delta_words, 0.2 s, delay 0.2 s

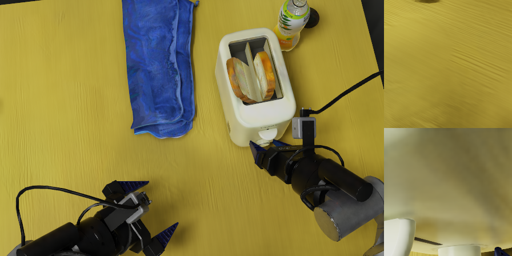R 159 1021 257, -42 65 63, 89 42 16, 60. L -66 982 118, 67 56 49, 59 0 -81, 103. Camera 1082, 0 96 27, 100 0 0

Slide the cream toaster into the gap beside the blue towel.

R left 9 up 5 away 38 tipaway 1 cw 2 close 1 L right 0 tipaway 0 open 1
